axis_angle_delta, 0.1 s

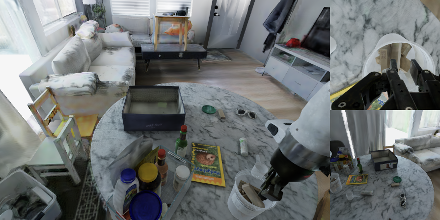R 333 76 150, 1 1 -100, -16 99 0, 26. Camera 371 443 586, 57 -55 -61, -66 -75 5

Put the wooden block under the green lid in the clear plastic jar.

position: 2.9 -3.7 3.0; rotation: -0.04 0.18 -0.98 5.0; gripper: 5.5
